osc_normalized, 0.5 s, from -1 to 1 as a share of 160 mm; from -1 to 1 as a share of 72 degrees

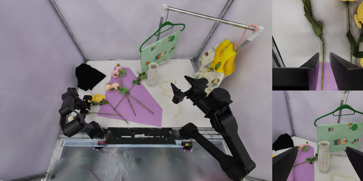R 204 -191 391, 86 49 -11, 50 -87 -1, 86. L 162 408 57, -3 -8 -100, 100 -10 -2, 17. Camera -110 13 855, 49 3 -87, 1 -100 -3

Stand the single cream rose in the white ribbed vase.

[0.000, 0.000, 0.000, 0.000, 0.000, 0.000, -0.99, -0.012, -0.019, -0.042, 0.000, 0.000, 0.000, 0.60]
